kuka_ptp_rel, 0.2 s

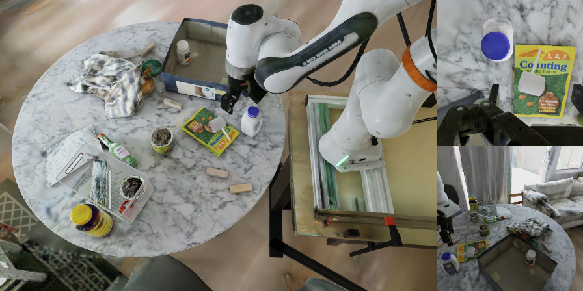R joints 0 -23 -9 -158 -4 137 28, 370 -54 195, 0 1 -100, 57 82 1, 81. Camera 395 498 992, 3 -45 -89, -100 -7 0

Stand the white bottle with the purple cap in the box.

PTP_REL {A1 -1.14, A2 -2.26, A3 -0.08, A4 -1.72, A5 -0.37, A6 -0.72, A7 0.66}
GRIP(80.5)
